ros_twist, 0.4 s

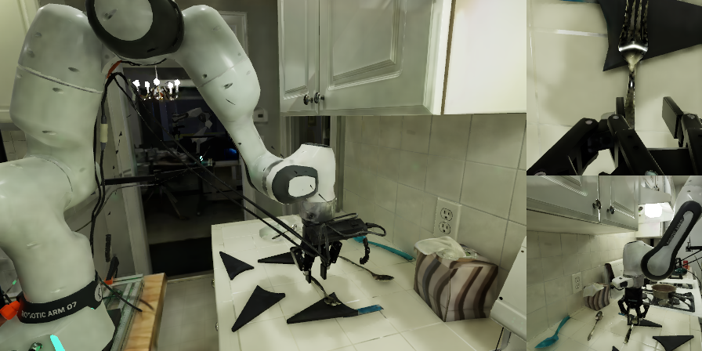R 543 34 46, 0 1 -100, -100 -8 0, 41. Camera 282 -526 462, 22 95 -23, 97 -24 -4

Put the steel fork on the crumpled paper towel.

twist: {linear: {x: 0.000, y: 0.000, z: 0.000}, angular: {x: 0.00, y: 0.00, z: 0.00}}
gripper: {position: 0.040}
